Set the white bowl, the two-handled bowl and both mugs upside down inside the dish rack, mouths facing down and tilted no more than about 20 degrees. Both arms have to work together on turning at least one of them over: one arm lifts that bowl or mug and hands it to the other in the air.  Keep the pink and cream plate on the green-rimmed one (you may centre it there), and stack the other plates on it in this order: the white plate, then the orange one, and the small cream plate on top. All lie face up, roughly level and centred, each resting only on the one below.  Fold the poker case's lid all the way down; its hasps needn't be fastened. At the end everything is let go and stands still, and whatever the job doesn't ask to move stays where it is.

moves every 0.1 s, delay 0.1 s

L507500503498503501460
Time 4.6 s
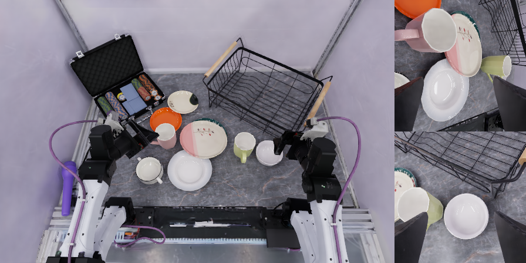C561 R577696348491540591597522500085 L454696347544551574569428509084

L514499506495505502460
L532499513489511505467
L546492520486515508493
L560487525486518512500
L567490525485519516500
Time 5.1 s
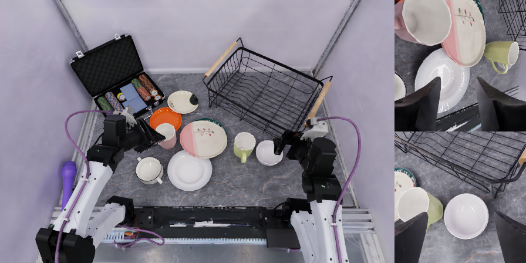C561 R577696348491540591597522500085 L468699351551566554576435508040

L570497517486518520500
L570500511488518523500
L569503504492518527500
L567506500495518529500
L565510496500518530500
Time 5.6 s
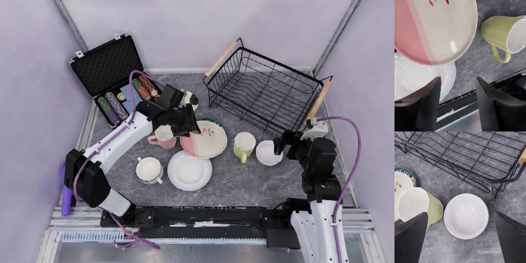C561 R577696348491540591597522500085 L502702356543587526590458493040

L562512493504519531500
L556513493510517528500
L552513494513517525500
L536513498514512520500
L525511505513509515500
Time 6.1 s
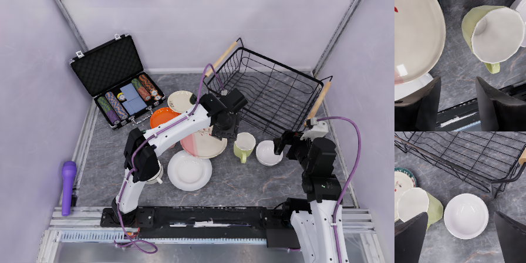C561 R577696348491540591597522500085 L531710353523594524593486466040

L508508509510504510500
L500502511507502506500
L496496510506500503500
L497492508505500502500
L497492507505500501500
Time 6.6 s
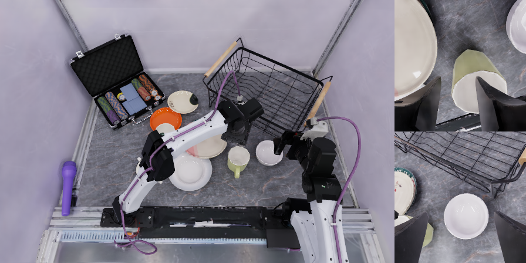C561 R577696348491540591597522500085 L534715353517595528592495462040

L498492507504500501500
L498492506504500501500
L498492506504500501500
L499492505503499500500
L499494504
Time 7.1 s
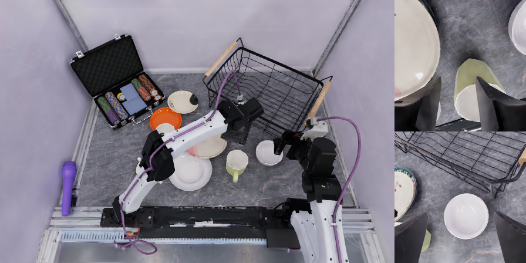C561 R577696348491540591597522500085 L534714355516594531592497461040

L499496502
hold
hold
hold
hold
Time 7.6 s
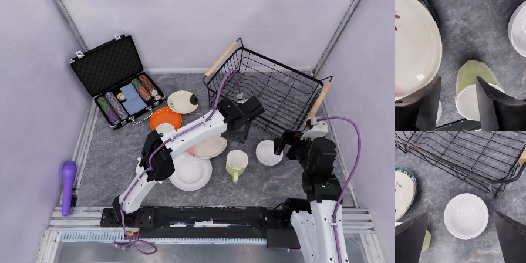C561 R577696348491540591597522500085 L533713355516594532592497462040

hold
L493495497498497501500
L486489493496495502500
L481483477494488504500
L477478462492480506500
L480489449489478505500
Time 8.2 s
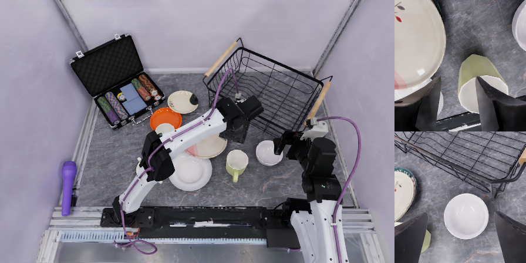C561 R577696348491540591597522500085 L530710352510595529595499469040

L486501441487479503500
L489512448487485501500
L489514461487490499500
L493506478491493497500
L499499487495496495500
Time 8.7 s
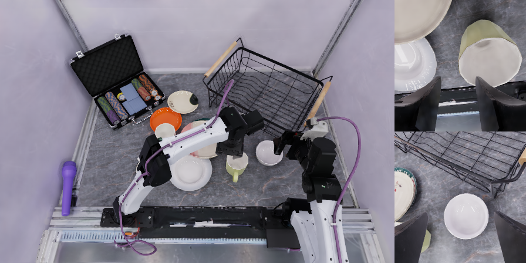C561 R577696348491540591597522500085 L525714337500599517599503484040

L502495492497497494500
L501494493498498495500
L500494493498498496500
L499494494498498497500
L499495494498498498500
